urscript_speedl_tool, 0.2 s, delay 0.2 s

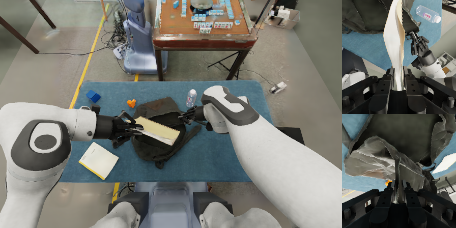R 52 688 275, -73 67 13, -43 -30 -85, 10. L -131 492 144, 71 70 13, 37 -52 77, 14. Camera 890, -1 92 39, 100 1 0

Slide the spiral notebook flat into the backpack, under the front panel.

speedl(in_tool([0.000, 0.000, 0.000, 0.00, 0.00, 0.00]), a=5) # right
rq_move(254) # right
speedl(in_tool([0.006, -0.079, 0.107, -0.11, 0.07, -0.14]), a=5) # left
rq_move(255) # left
